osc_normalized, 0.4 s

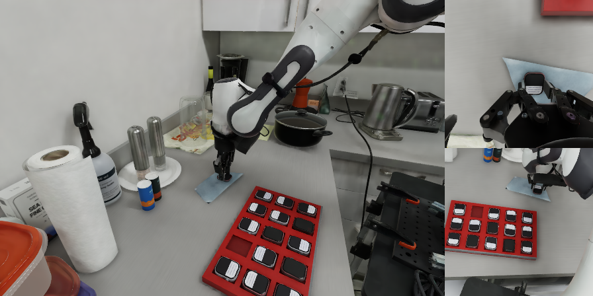R 657 141 19, 0 0 -100, -24 97 0, 40. Camera 248 645 483, 56 -67 -48, -76 -65 2

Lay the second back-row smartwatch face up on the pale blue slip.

[0.005, 0.000, -0.007, -0.002, 0.000, 0.003, -0.26]
